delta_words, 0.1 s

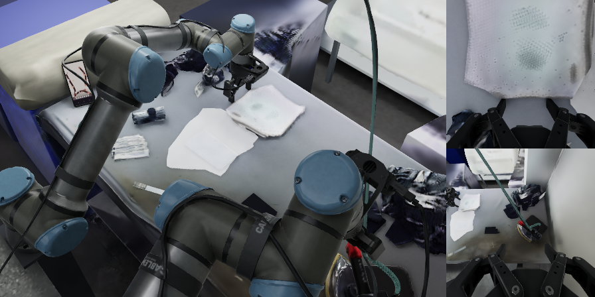R 213 685 397, 32 89 32, 68 1 -73, 88. L 62 1094 1185, 0 100 0, -68 0 -73, 88. Camera 1098, 0 76 65, 100 0 0

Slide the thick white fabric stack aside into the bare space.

L right 15 down 1 near 9 cw 3
